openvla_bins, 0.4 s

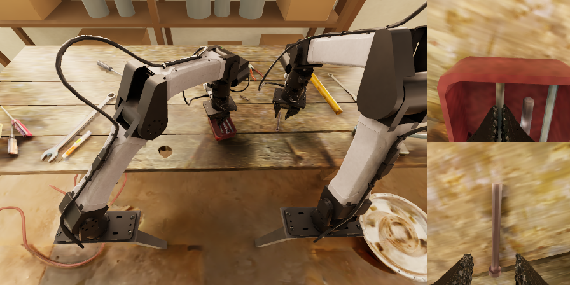R 249 -101 674, 0 54 84, 96 25 -15, 34. L 18 -76 682, -3 55 83, 95 -25 20, 5. Camera 556, 1 -54 -84

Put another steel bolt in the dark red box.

128 128 128 128 128 128 96 128 128 128 128 128 128 0
